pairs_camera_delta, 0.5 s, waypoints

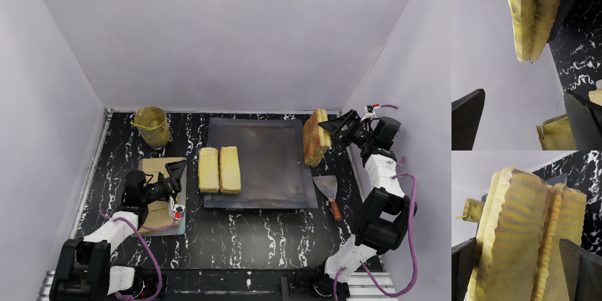R 372 -80 955, -52 -55 65, 58 33 74, 88. L -156 74 925, 81 -30 50, -28 54 79, 87. Camera 985, 3 -53 -85

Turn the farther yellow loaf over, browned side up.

R: position x=+5 y=+24 z=+27 rotation rx=-2.3 ry=-5.2 rz=+3.6 | L: position x=+0 y=+0 z=+0 rotation rx=+0.0 ry=-0.1 rz=-0.1 grip=+1
